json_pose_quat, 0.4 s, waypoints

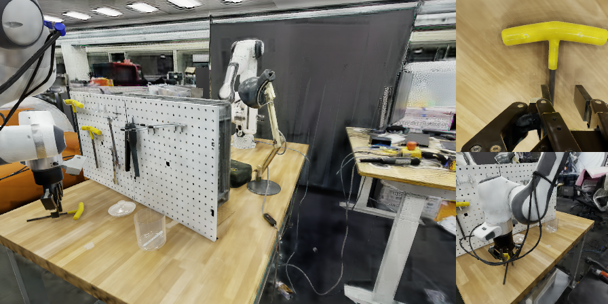R 440 368 26, -1 -1 -100, -61 -79 1, 32. Camera 141 -476 473, 83 47 -31, 50 -87 2
{"arm": {"position": [0.440, 0.368, 0.026], "rotation": [0.006, 0.946, -0.324, -0.003], "gripper": 0.032}}

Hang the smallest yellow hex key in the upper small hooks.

{"arm": {"position": [0.451, 0.371, 0.013], "rotation": [0.008, 0.947, -0.322, 0.014]}}
